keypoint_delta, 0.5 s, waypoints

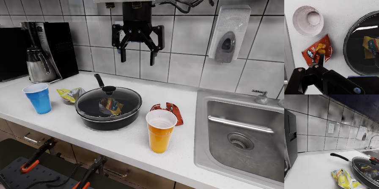R -13 111 410, 0 100 0, -94 0 35, 87. Camera 370, 1 46 89, 100 -1 0

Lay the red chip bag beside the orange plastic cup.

R498497497500500501500500501
